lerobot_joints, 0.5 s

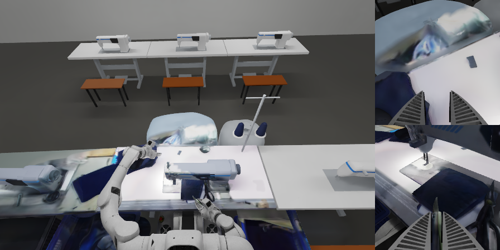R joints -118 -28 -3 -162 6 -61 16, 309 -71 65, 58 46 -67, 61 -79 -1, 18. L joints 22 47 39 -85 -47 69 -16, 690 246 98, 49 -27 -83, -47 -88 1, 45. Camera -70 -28 1319, 66 2 -75, 0 -100 -2
{"right_j1.pos": -118.3, "right_j2.pos": -27.9, "right_j3.pos": -2.9, "right_j4.pos": -162.2, "right_j5.pos": 5.6, "right_j6.pos": -60.7, "right_j7.pos": 16.4, "right_grip.pos": 15, "left_j1.pos": 21.7, "left_j2.pos": 46.8, "left_j3.pos": 39.2, "left_j4.pos": -85.3, "left_j5.pos": -47.1, "left_j6.pos": 68.6, "left_j7.pos": -16.4, "left_grip.pos": 37}

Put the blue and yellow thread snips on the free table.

{"right_j1.pos": -102.4, "right_j2.pos": -31.7, "right_j3.pos": -15.3, "right_j4.pos": -159.6, "right_j5.pos": 5.9, "right_j6.pos": -68.4, "right_j7.pos": 17.3, "right_grip.pos": 10, "left_j1.pos": 16.5, "left_j2.pos": 35.7, "left_j3.pos": 43.5, "left_j4.pos": -76.0, "left_j5.pos": -46.0, "left_j6.pos": 68.0, "left_j7.pos": -11.2, "left_grip.pos": 35}
